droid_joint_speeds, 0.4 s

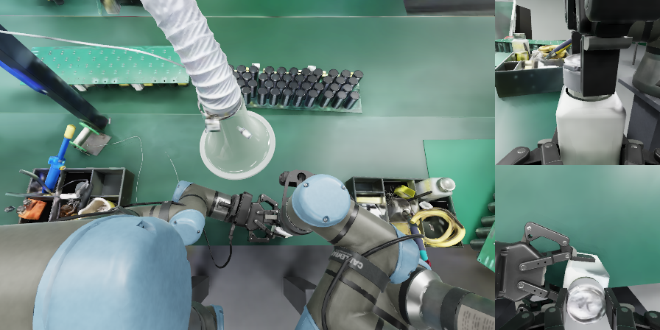R joints -34 -62 -142 -66 91 61, 253 -109 129, 0 0 -100, -9 -100 0, 42. L joints -86 -110 -145 -65 24 142, 251 -110 56, -27 -93 -24, -96 27 0, 52. Camera 189 -1 790, 32 0 -95, 0 -100 0

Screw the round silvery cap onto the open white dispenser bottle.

[0.00, -0.01, -0.02, 0.03, 0.00, 0.00, 0.98, 0.00, 0.00, 0.00, 0.00, 0.00, 0.00, 0.87]
